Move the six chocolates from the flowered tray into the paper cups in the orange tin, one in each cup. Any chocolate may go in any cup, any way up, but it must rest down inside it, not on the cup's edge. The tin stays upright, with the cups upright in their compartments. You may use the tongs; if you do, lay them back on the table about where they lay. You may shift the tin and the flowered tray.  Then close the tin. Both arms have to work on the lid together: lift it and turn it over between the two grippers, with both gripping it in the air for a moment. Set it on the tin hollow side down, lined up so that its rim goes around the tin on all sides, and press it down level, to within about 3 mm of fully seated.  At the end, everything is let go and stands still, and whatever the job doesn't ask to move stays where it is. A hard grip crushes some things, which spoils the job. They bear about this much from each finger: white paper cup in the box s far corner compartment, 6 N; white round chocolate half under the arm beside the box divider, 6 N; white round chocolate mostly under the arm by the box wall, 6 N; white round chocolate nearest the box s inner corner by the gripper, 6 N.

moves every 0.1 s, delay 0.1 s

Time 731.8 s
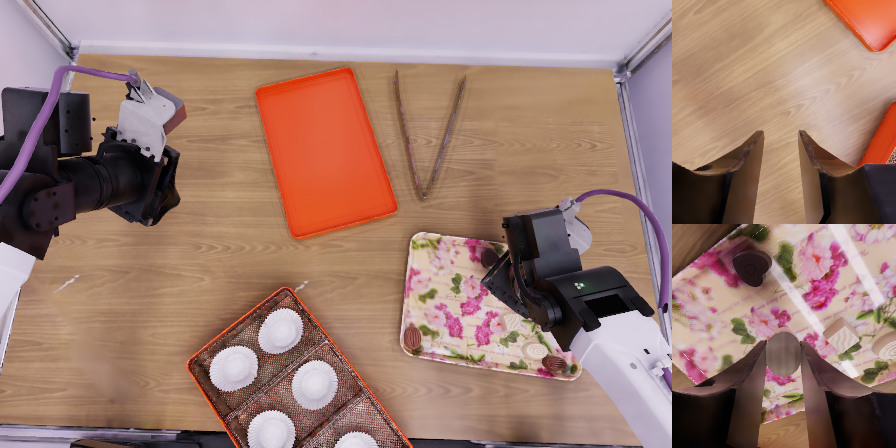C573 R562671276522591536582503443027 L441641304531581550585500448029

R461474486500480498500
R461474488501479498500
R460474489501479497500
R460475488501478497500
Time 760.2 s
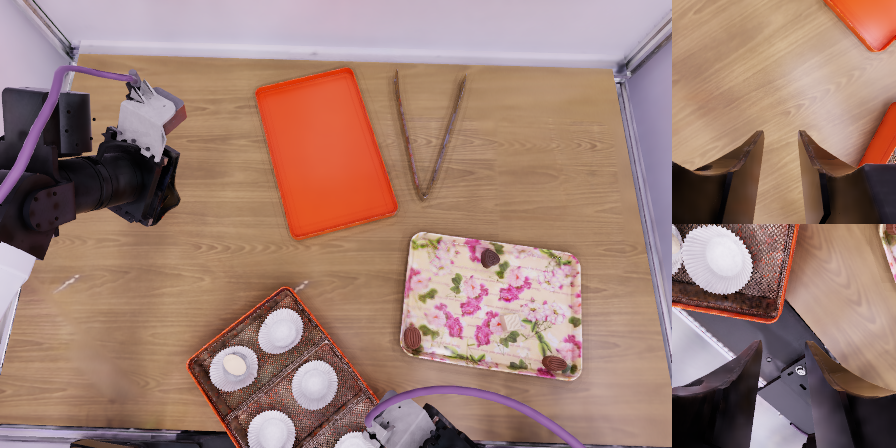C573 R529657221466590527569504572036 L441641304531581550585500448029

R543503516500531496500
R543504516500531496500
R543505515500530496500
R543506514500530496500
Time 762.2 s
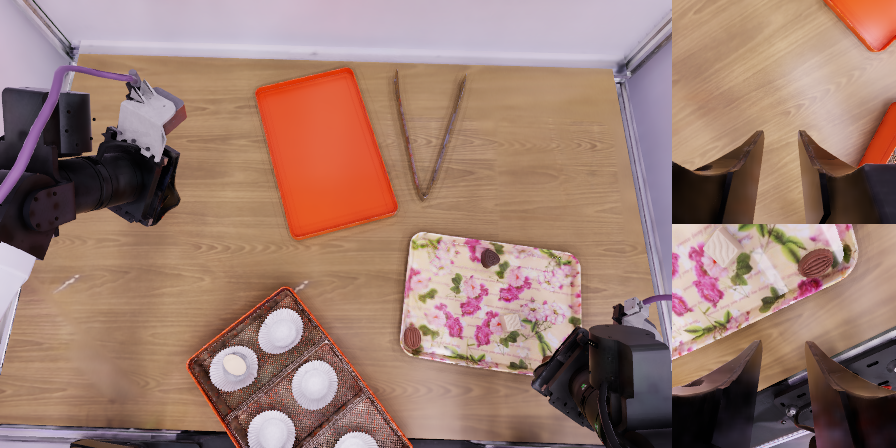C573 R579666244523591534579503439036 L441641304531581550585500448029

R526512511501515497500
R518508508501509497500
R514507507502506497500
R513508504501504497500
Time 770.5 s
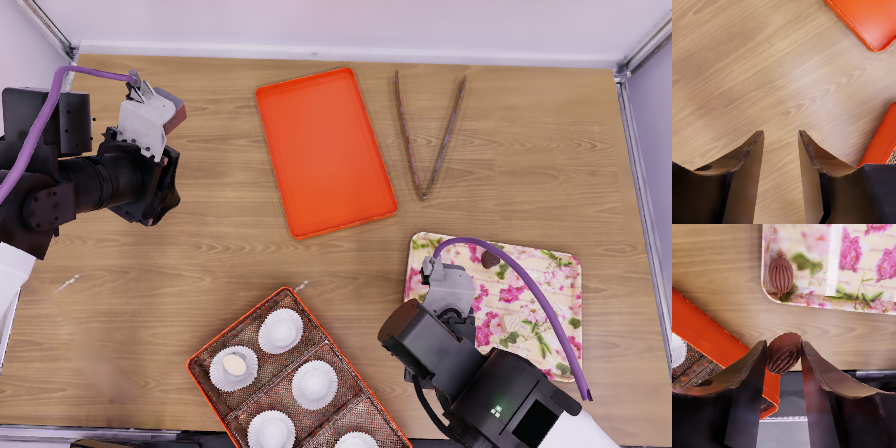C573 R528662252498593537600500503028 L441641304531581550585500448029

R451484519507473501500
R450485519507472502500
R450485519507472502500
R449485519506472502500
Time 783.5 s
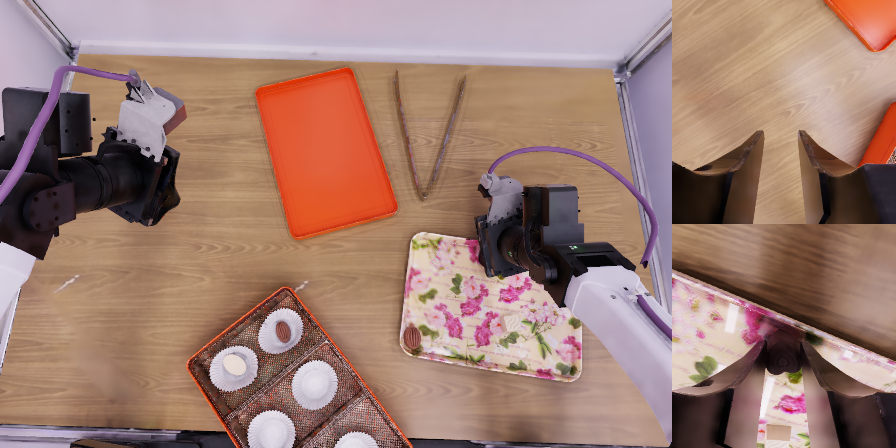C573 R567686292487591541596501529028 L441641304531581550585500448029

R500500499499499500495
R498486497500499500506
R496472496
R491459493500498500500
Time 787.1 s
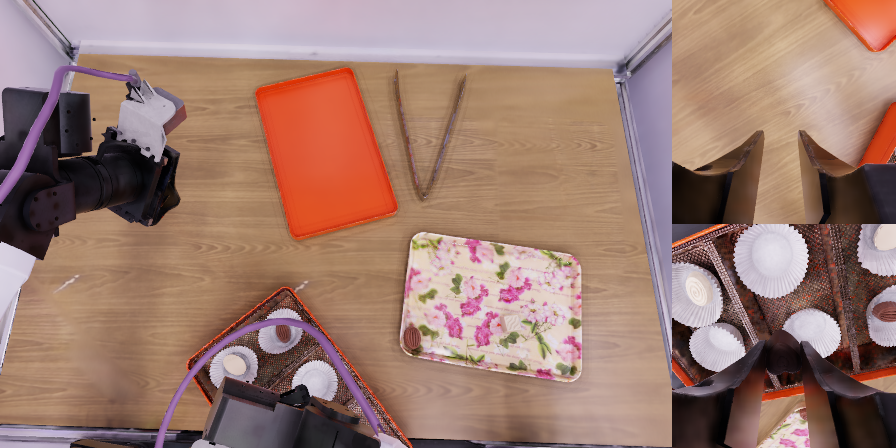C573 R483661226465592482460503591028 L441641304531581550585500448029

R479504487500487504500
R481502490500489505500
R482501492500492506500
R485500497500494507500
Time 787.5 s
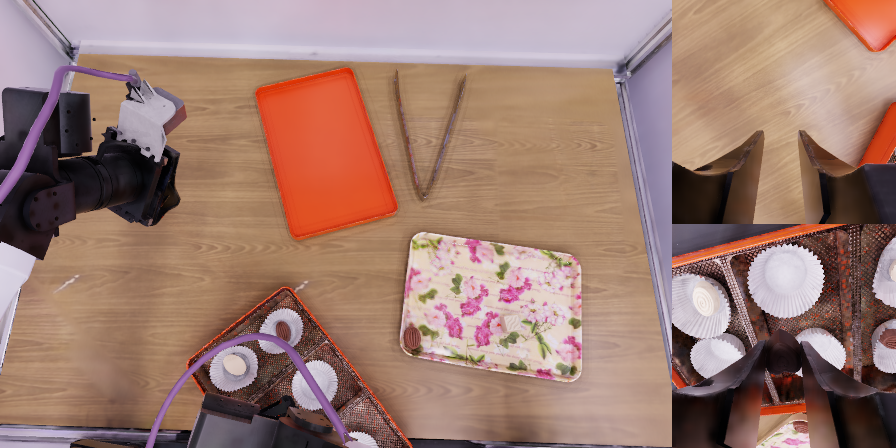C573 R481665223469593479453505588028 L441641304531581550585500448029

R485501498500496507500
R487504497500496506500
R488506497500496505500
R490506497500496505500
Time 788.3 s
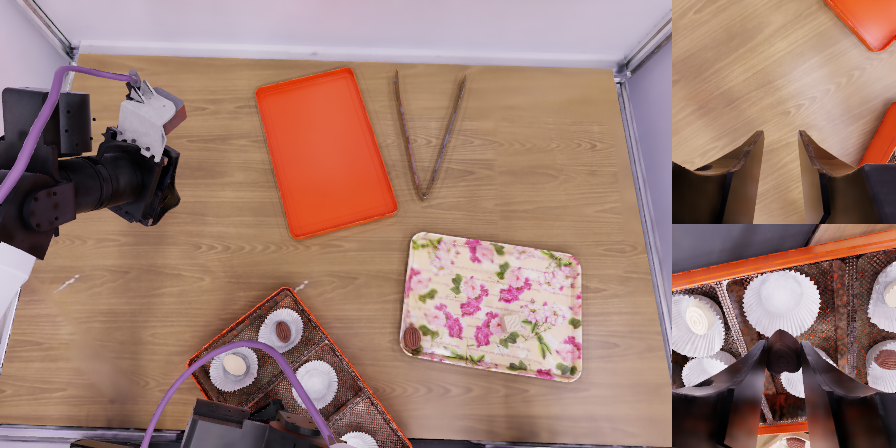C573 R477669222467592478451503587028 L441641304531581550585500448029

R496501499500497504500
R497500499500498503500
R497500499500498503500
R498500499499498503500
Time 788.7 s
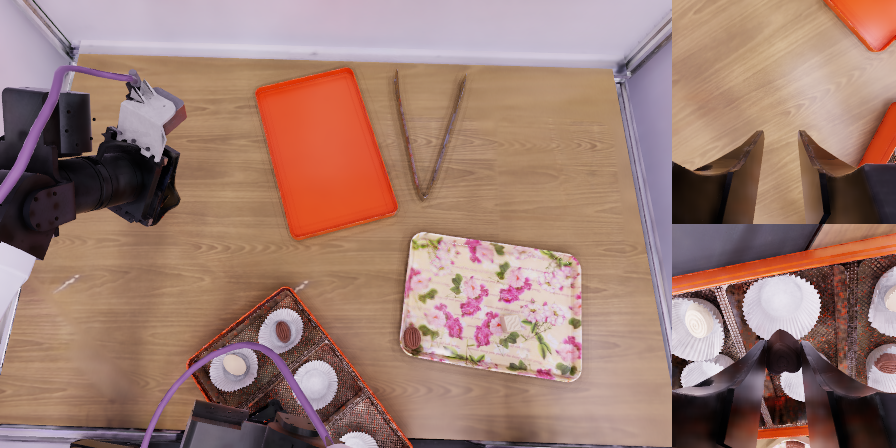C573 R477669222467592479450502587028 L441641304531581550585500448029

R498499499499498503500
R498498499499498503500
R498496500
R498496500
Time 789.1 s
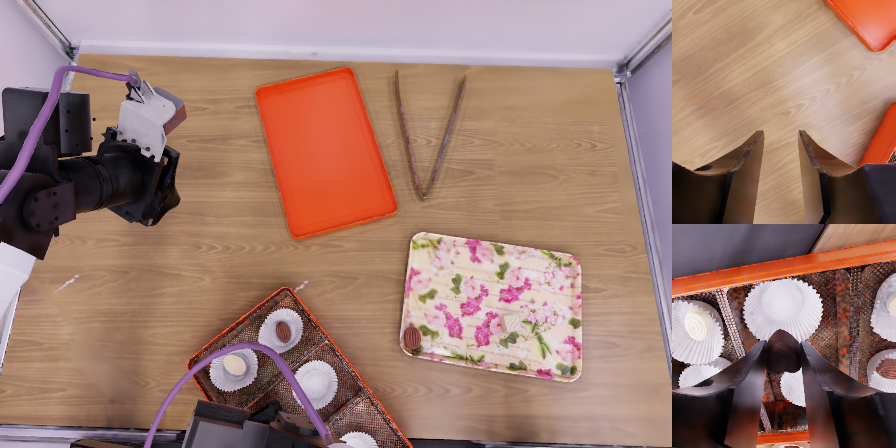C573 R476670221466591477449502586028 L441641304531581550585500448029

R500496500
R500496500
R501496500
R500496500
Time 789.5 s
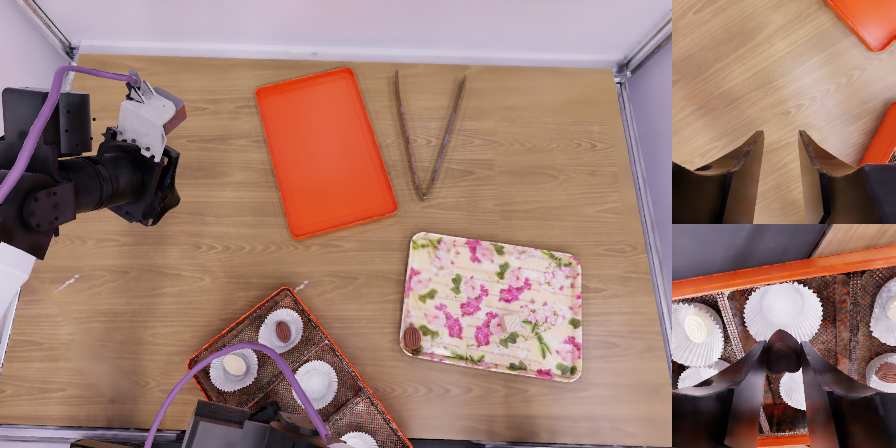C573 R476670221465591476448502585028 L441641304531581550585500448029

R501496500
R500496501
R501497501
hold
hold
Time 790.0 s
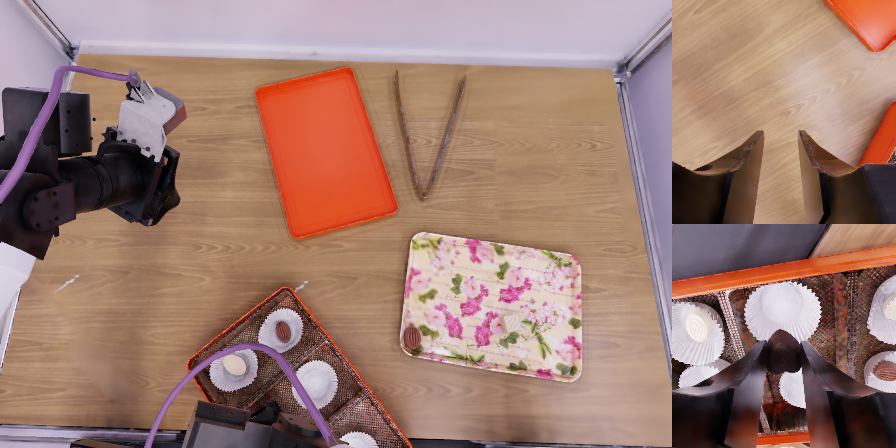C573 R476669221464590477448502585028 L441641304531581550585500448029

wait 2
R498500498
R495499495
R494505495
R494512497
R493518497
R493525498
R494529498
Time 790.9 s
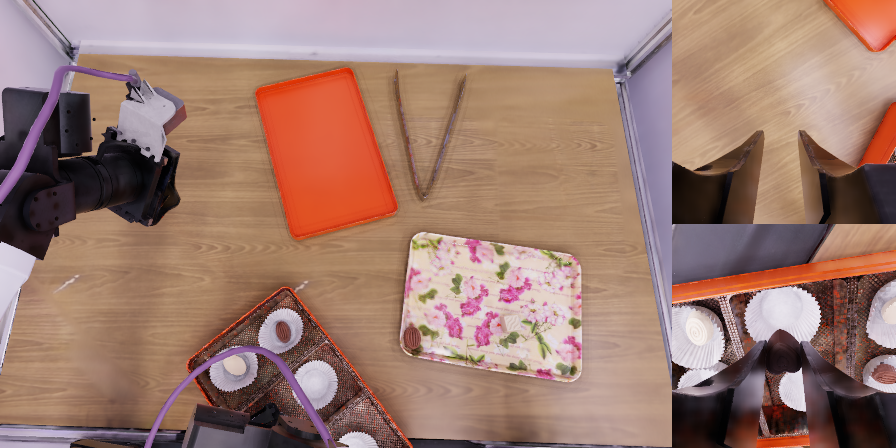C573 R475670221463590477447500585028 L441641304531581550585500448029

R493530498
R493528498
R494526498
R495523498
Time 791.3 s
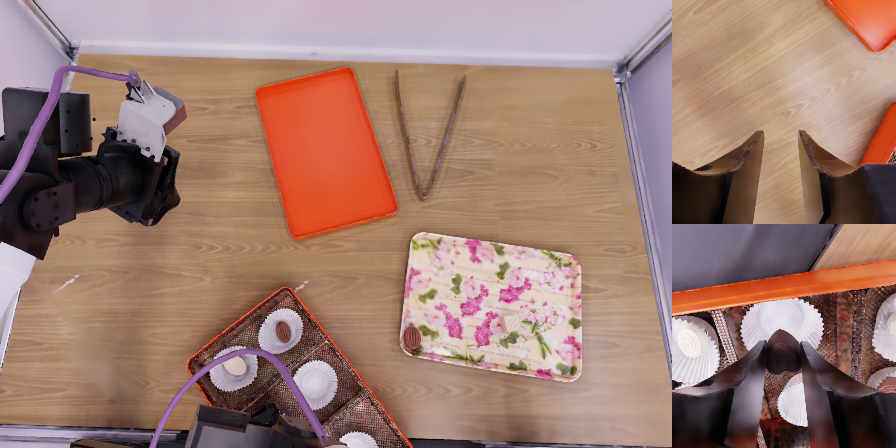C573 R474675220463590477447500585028 L441641304531581550585500448029

R496521499500502498500
R497519499500502497500
R498518499500502497500
R499517499500502497500
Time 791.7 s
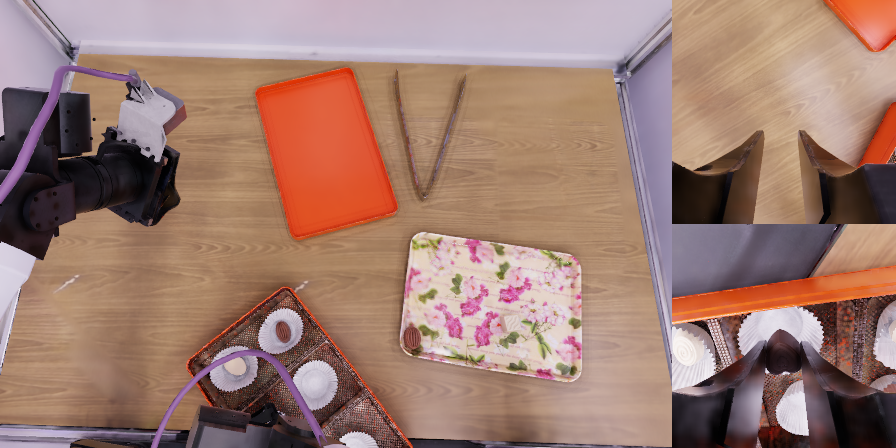C573 R473676220462590477447500585028 L441641304531581550585500448029

R499516499500502497500
R500516499500502496500
R500515499500502496500
R500513500500502496514
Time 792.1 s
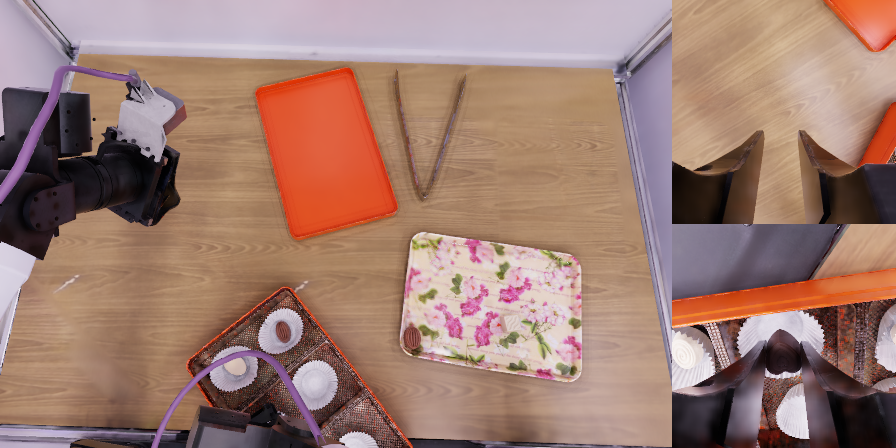C573 R473678219463590476447501585028 L441641304531581550585500448029

R499507501500502498509
R499501502501502500506
R498498502
R499498502
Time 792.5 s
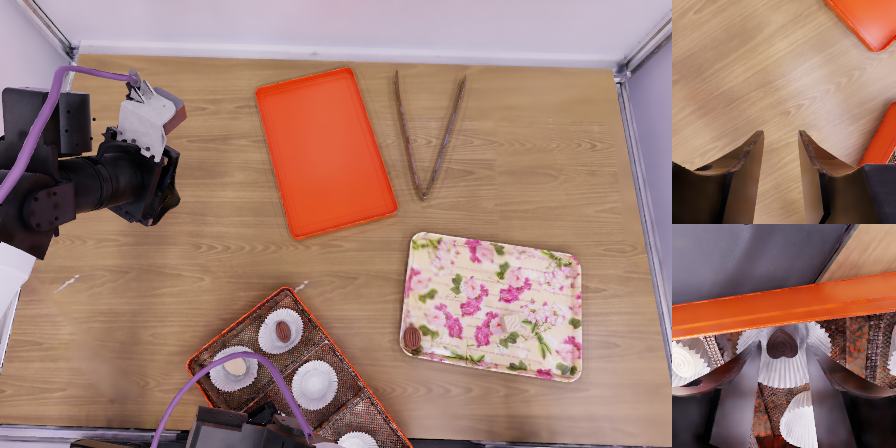C573 R473681220465591477449502586037 L441641304531581550585500448029

hold
hold
R502485500
R504471501
R506457502
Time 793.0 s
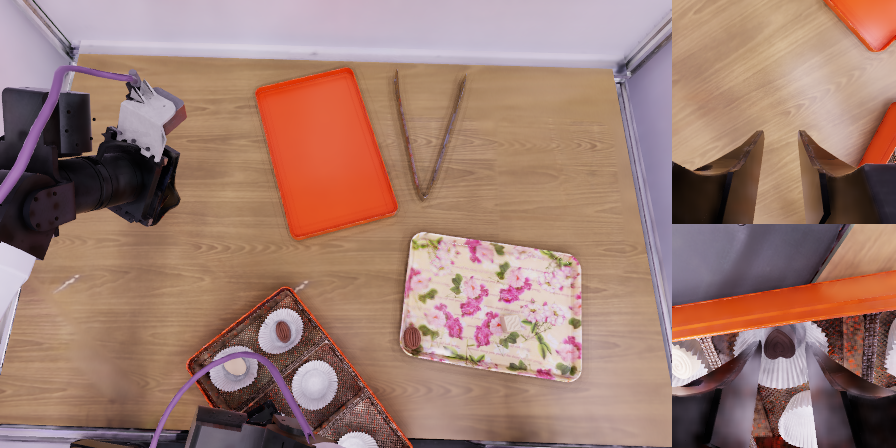C573 R474680220466591477449502586037 L441641304531581550585500448029

R506444503
R513440506500503502509
R523444508500506501509
R536459513499514500507
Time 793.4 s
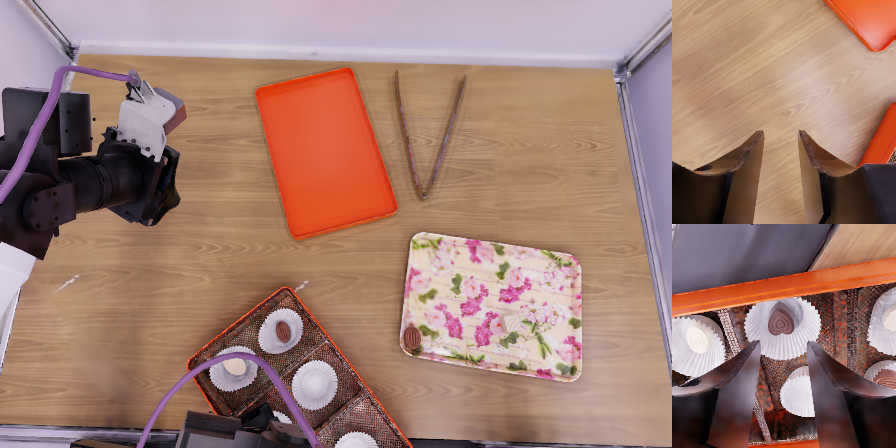C573 R475667220464591478449501586045 L441641304531581550585500448029

R544472518499520499500
R549483520499525499500
R551491520499527498500
R548494520499528499500
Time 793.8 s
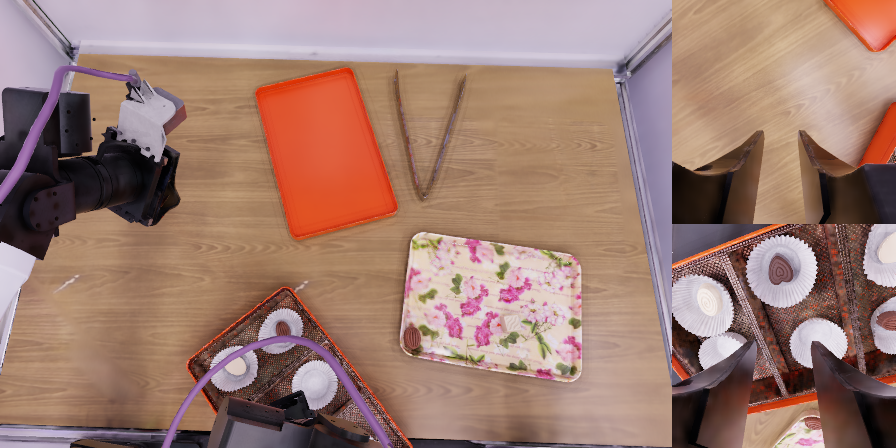C573 R487660225460591485468501595046 L441641304531581550585500448029

R545494521500528500500
R543493522500528501500
R542492522501528501500
R542493522501528501500
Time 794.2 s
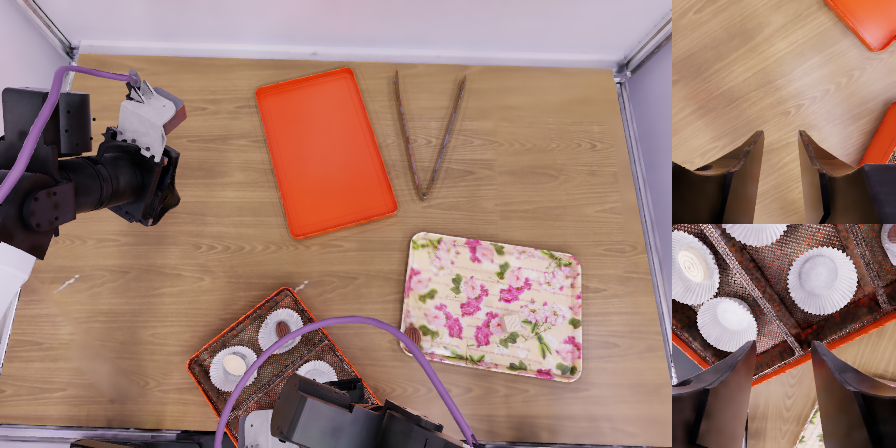C573 R501659231459591495494502600046 L441641304531581550585500448029

R543495521501528501500
R544497521500528501500
R545498520500528500500
R545499520500527500500
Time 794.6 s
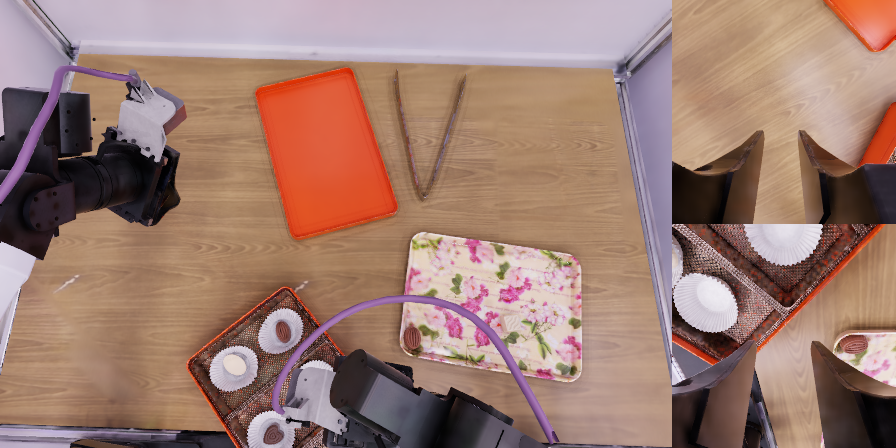C573 R513658237458590508522502598046 L441641304531581550585500448029

R547501518500527499500
R548503517499527499500
R549504517499527498500
R548505517499527498500
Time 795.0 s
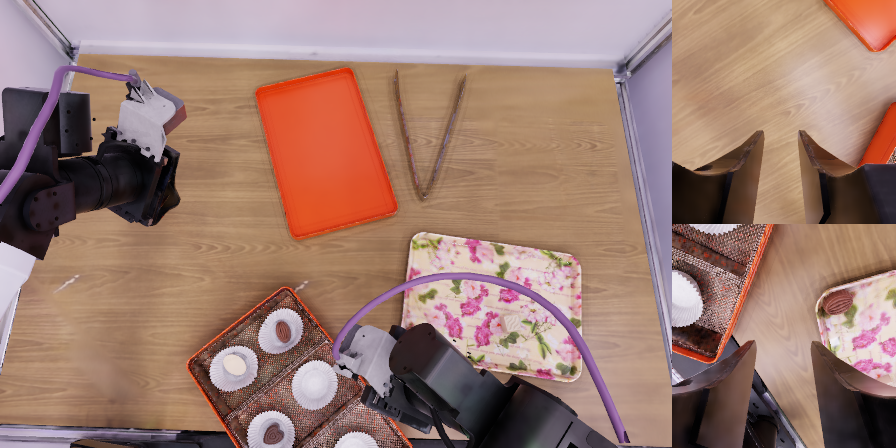C573 R526658244460590520548502588046 L441641304531581550585500448029

R548506516499527498500
R548507515499526498500
R548508514499526498500
R547509514499526499500
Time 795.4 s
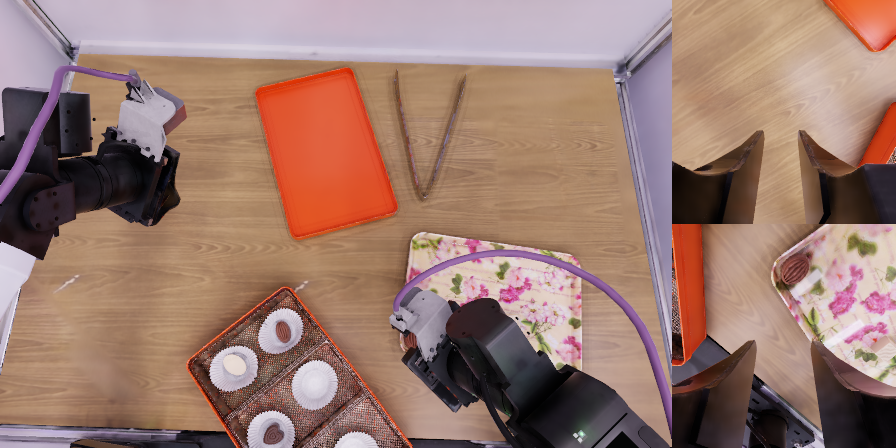C573 R539660250468590529570502571046 L441641304531581550585500448029

R547510514499525499500
R546510515499525499500
R544509516500525499500
R543510518501524499500
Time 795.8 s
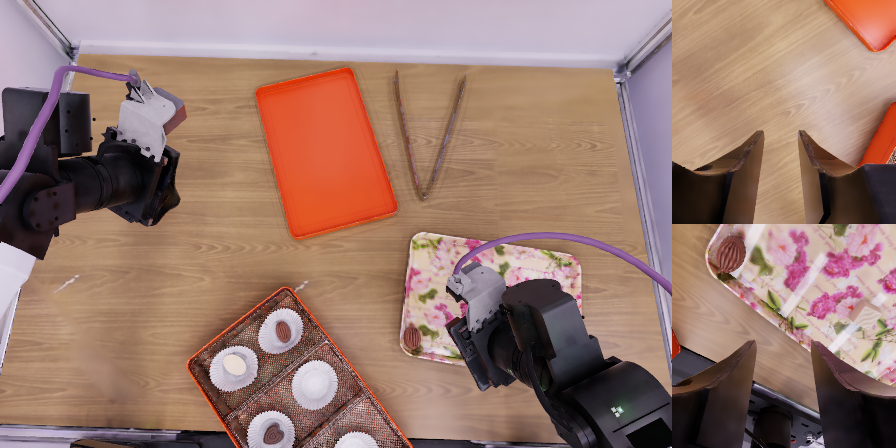C573 R553663255477591535587503549046 L441641304531581550585500448029

R542511518501524499500
R530508514501517499500
R525512513501514499500
R522514511501511499500
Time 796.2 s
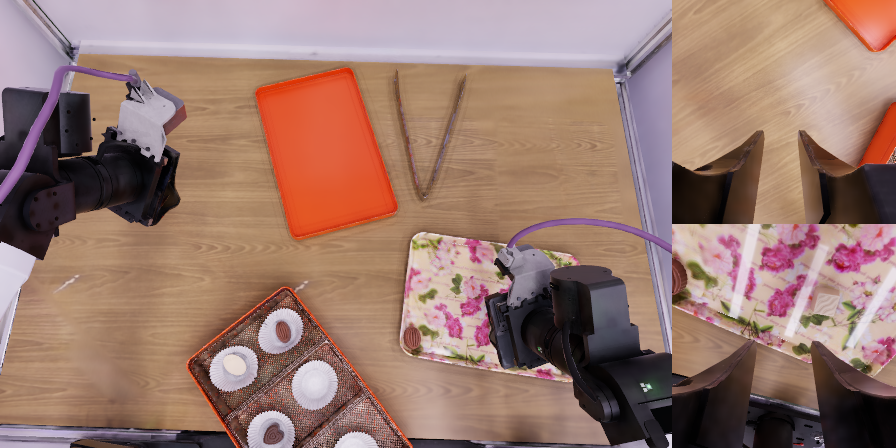C573 R563665260486591540595502530046 L441641304531581550585500448029

R523516511500512499500
R519512509500510499500
R514511508501506499500
R511511506501503500500
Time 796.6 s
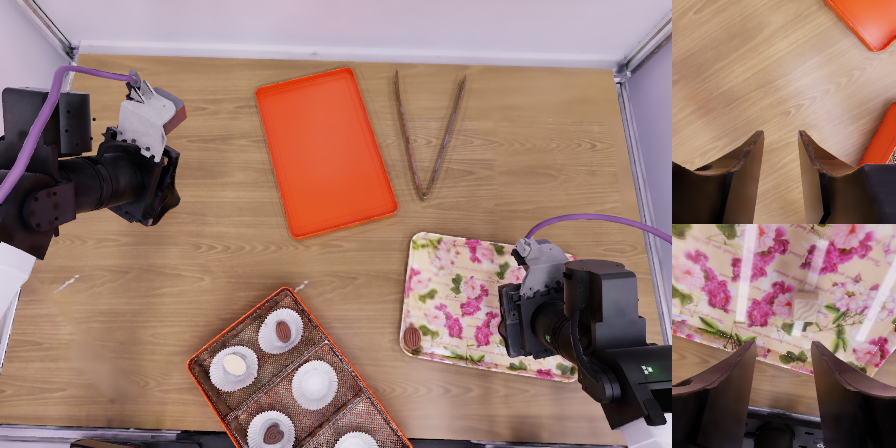C573 R568669262489591540598502521046 L441641304531581550585500448029

R511513505501503499500
R509512505
R506511505
R507510505
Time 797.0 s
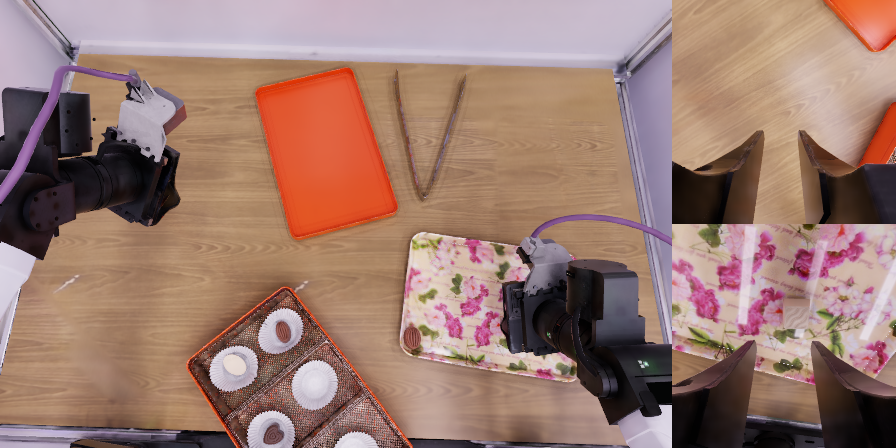C573 R570672263491591541598502518046 L441641304531581550585500448029

R508511504501500500500
R508510503
R506507503
R503504503
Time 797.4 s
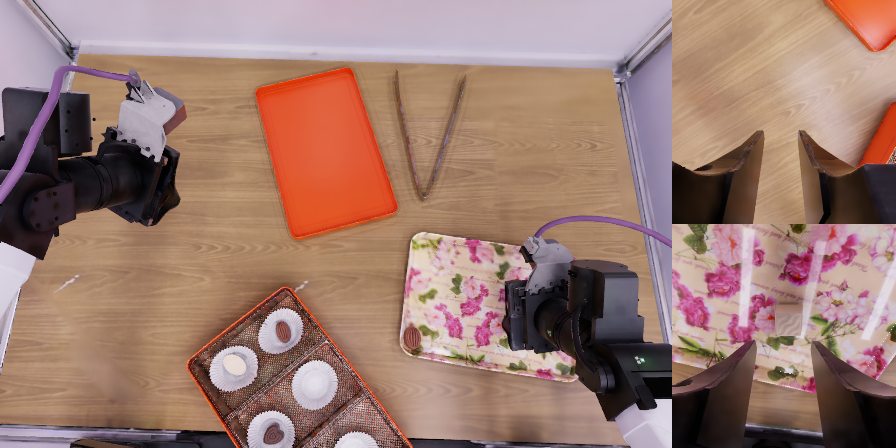C573 R572674263492591542599502515046 L441641304531581550585500448029

R502503502
R501503501
R501503500
R501503500
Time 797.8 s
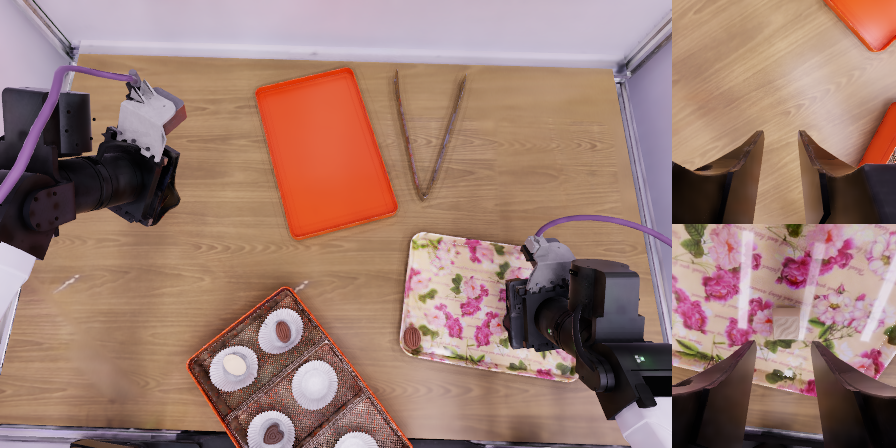C573 R572674264492590542599501516046 L441641304531581550585500448029

R501503499
R501502500
hold
hold
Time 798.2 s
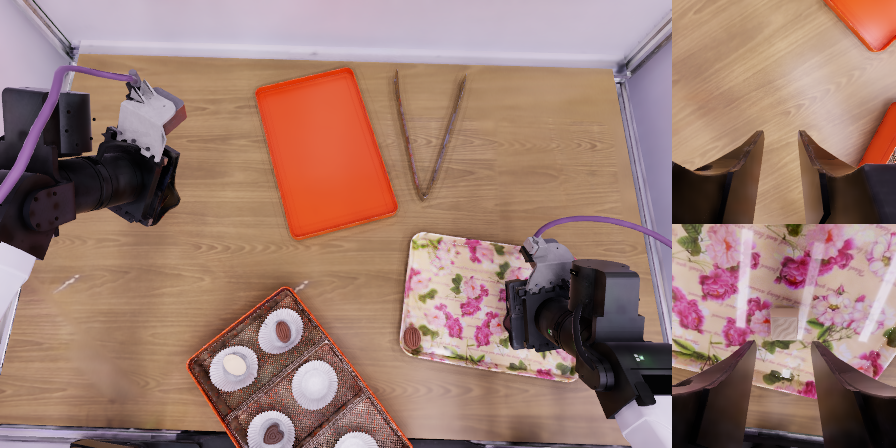C573 R573675264491591542598501517046 L441641304531581550585500448029

hold
hold
R501510500500506500500
R502520499499512500500
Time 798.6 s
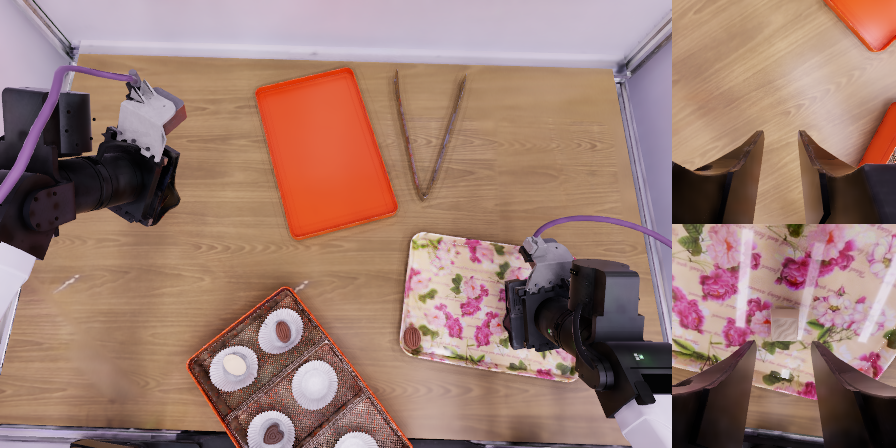C573 R572675264491590542598501518046 L441641304531581550585500448029

R502526499499511500500
R501524502500509500500
R502515506502507499500
R502509508503505498500
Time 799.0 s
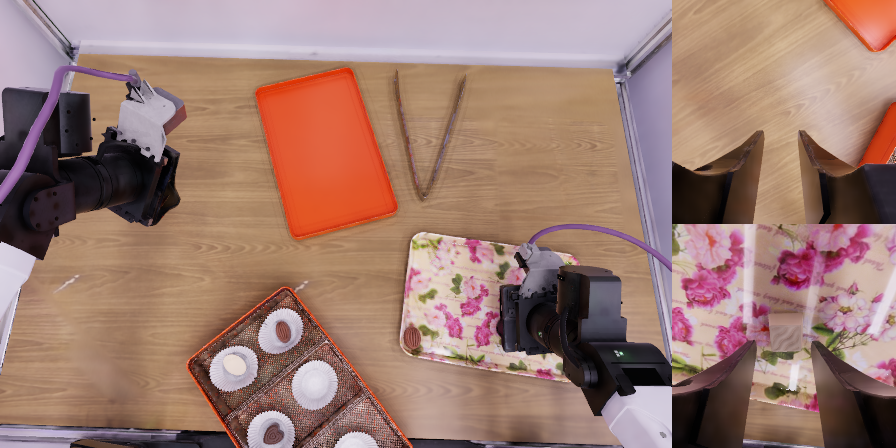C573 R572684262492592539599503511046 L441641304531581550585500448029

R502505507503504498500
R501505505502504498500
R501503503502503499500
R501502502501503499500
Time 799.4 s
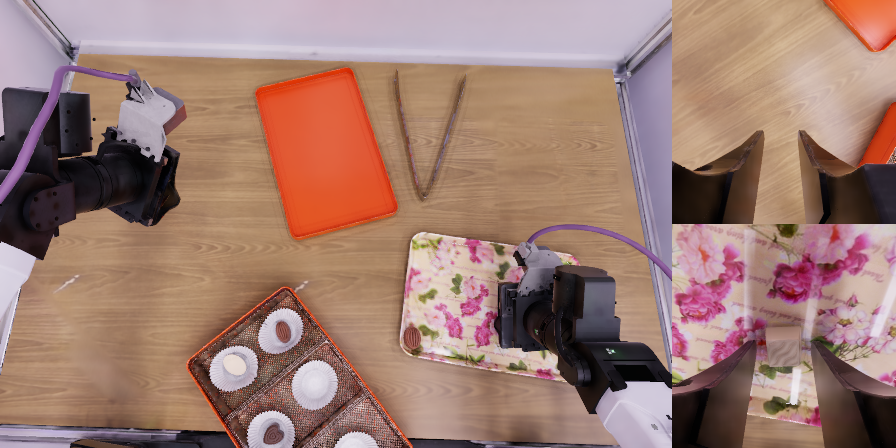C573 R573685264493591541599503510046 L441641304531581550585500448029

R501500501501503499495
R501500501500503499495
R501500500500503499492
R501500500500503499492
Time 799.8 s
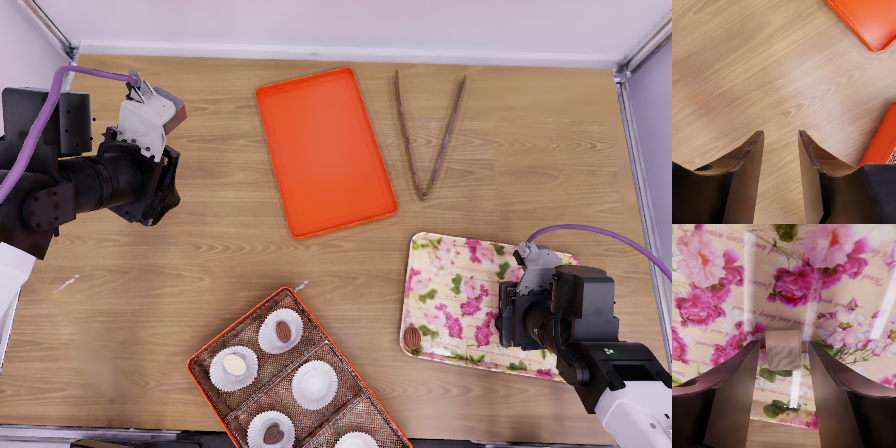C573 R573685264493591542599503510040 L441641304531581550585500448029

R501500500500502499492
R501501500500502499492
R500500500500501499492
R500500499500500499492
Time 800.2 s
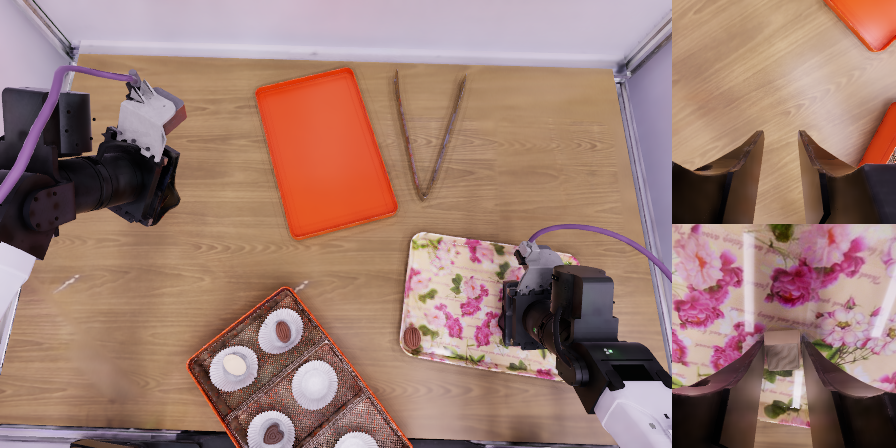C573 R573685264495591542600502508028 L441641304531581550585500448029

R500500499500500500492
R500500499500500500492
R500500500500500500492
R500500499500500500495
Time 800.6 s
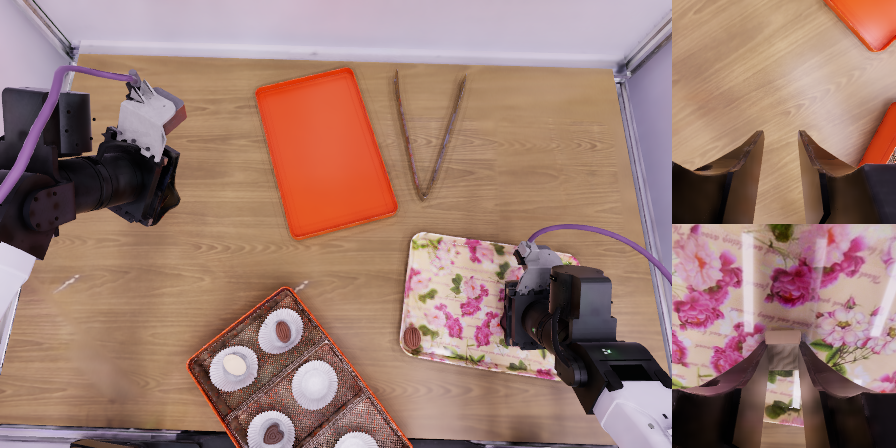C573 R573685264495591542600501508023 L441641304531581550585500448029

R500500499500500500495
R497486499500500500506
R495472498
R489459496500499500500
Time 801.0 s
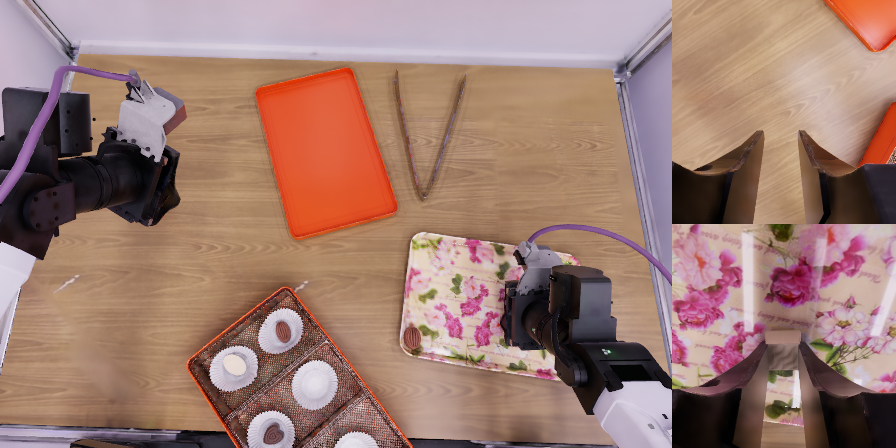C573 R572685263495591541600502508023 L441641304531581550585500448029

R486448499501498500500
R478451496501495500500
R472460488498492500500
R465470483497489500500
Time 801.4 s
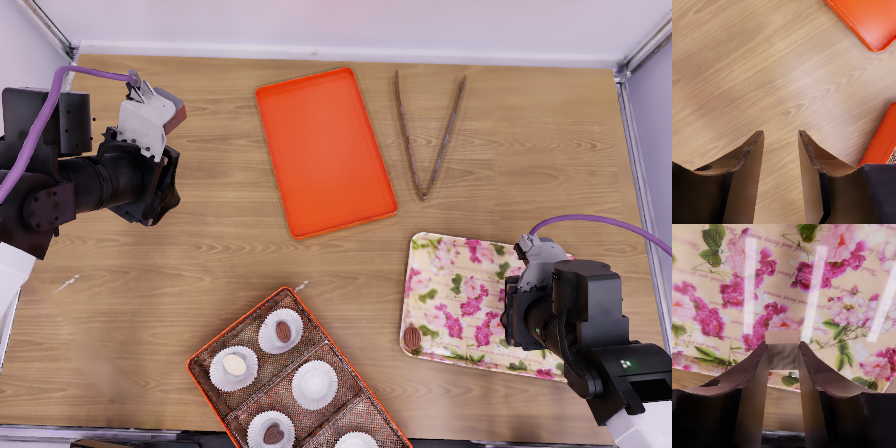C573 R566671264493590544599501514023 L441641304531581550585500448029

R462474482497488500500
R475480488498492500500
R474480490499492500500
R472480491500492500500
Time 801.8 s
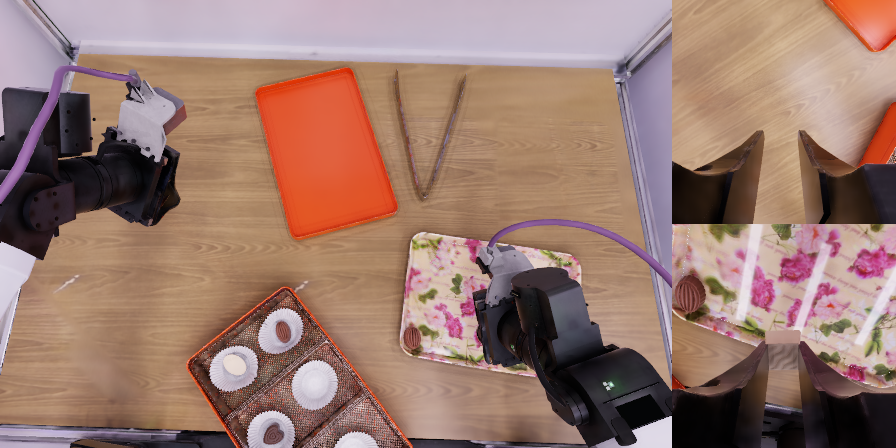C573 R556667259487591539596502527023 L441641304531581550585500448029

R476482494501493500500
R470482493501491500500
R470483493501491500500
R477484496501493499500
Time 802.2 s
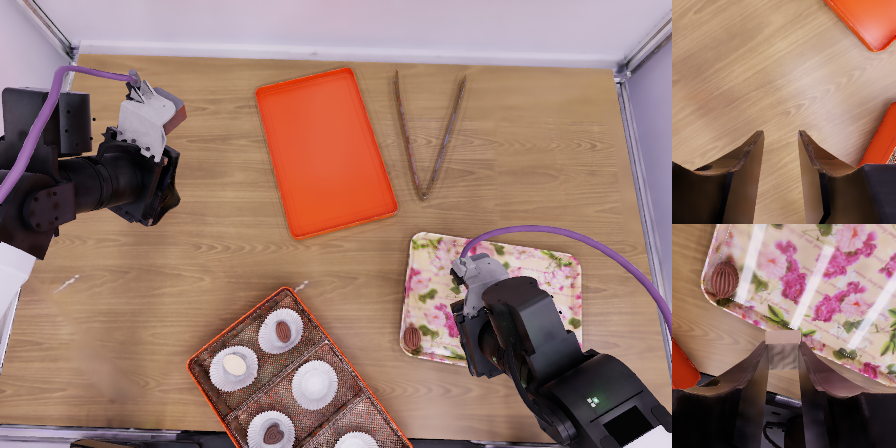C573 R547664255483591538593502537023 L441641304531581550585500448029

R470485495501491500500
R469486494501491500500
R475488496501493499500
R469487494501491500500
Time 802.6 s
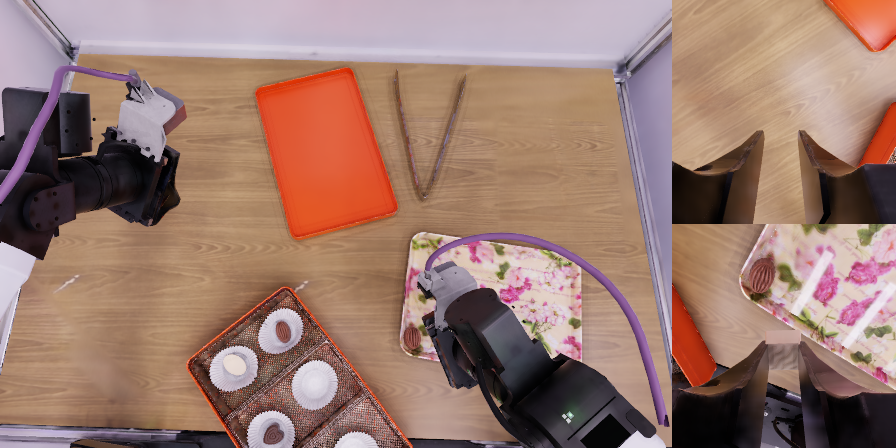C573 R536661252478591535587502549023 L441641304531581550585500448029

R468487495501491500500
R475488497501493500500
R468489495501490500500
R467490495501490500500
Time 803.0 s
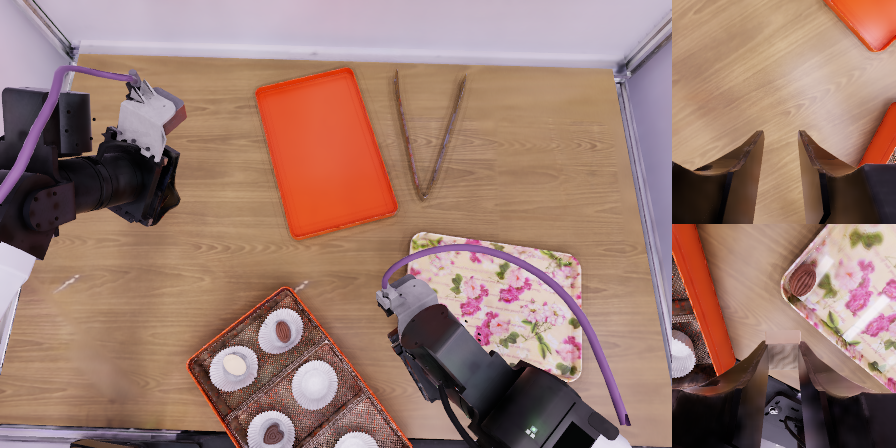C573 R529660249475591533582502558023 L441641304531581550585500448029

R472490497501492500500
R467491495501490501500
R464491495502490502500
R470490498502492502500
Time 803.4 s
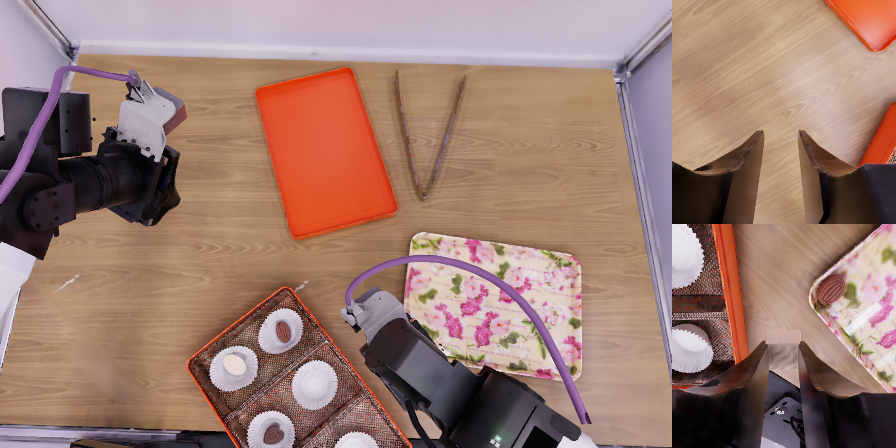C573 R520660246473592529575501566023 L441641304531581550585500448029

R463491496502490502500
R461491497502489503500
R452492495502486503500
R448493492502484503500
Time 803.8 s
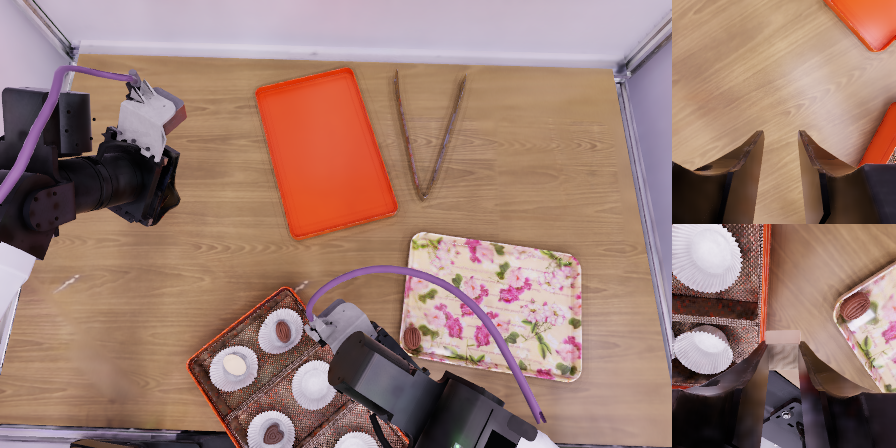C573 R510661243470592526567501574023 L441641304531581550585500448029

R461492496502488503500
R466496498502489503500
R470500498502490503500
R469503497501490503500
